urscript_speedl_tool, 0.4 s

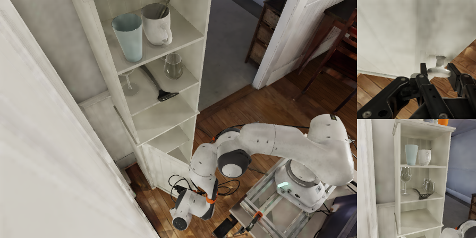R 77 1405 330, 20 81 56, 94 0 -34, 34. Camera 1396, 0 85 53, 100 0 0

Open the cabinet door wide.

speedl(in_tool([-0.005, 0.000, -0.004, -0.01, -0.01, 0.01]), a=5)
rq_move(254)
